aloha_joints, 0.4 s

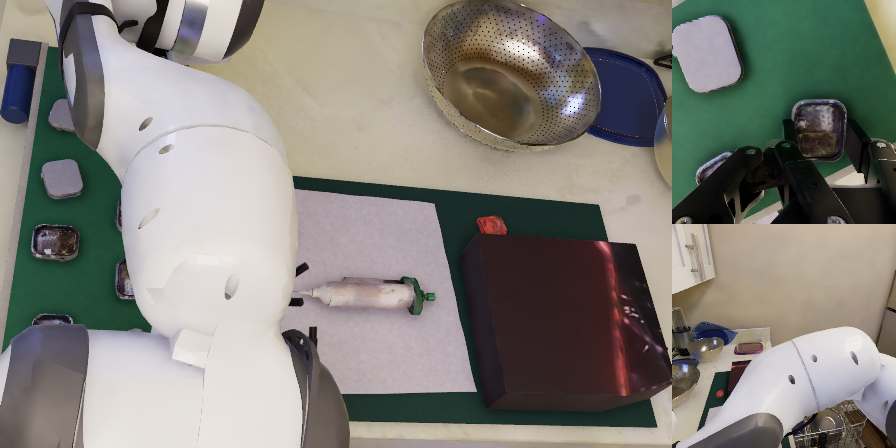R joints 75 55 13 -51 -5 110 119, 799 -95 63, 8 11 -99, 82 -57 0, 39. Camera 145 -9 859, 49 -30 -82, -16 -96 25
[1.307, 0.967, 0.221, -0.894, -0.092, 1.923, 2.079, 0.44]

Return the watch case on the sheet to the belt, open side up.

[1.307, 0.968, 0.220, -0.894, -0.092, 1.930, 2.079, 0.09]
